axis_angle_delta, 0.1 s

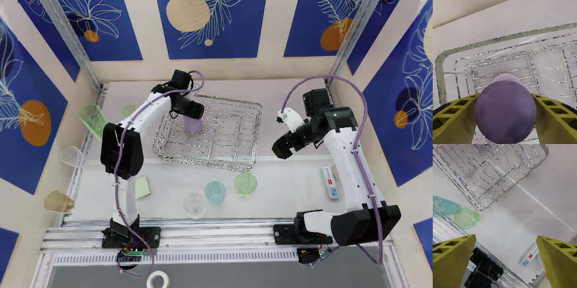R 247 -241 233, 31 26 -91, 63 -78 -1, 93. L 473 99 133, 45 -21 -87, -40 -91 2, 69. Camera -191 -7 950, 52 0 -85, -2 -100 -1

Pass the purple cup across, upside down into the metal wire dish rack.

right position: 0.1 0.0 0.1; rotation: 0.23 -0.81 -0.54 0.3; gripper: 9.3
left position: -0.7 0.3 0.1; rotation: 0.45 0.87 0.20 2.6; gripper: 9.3
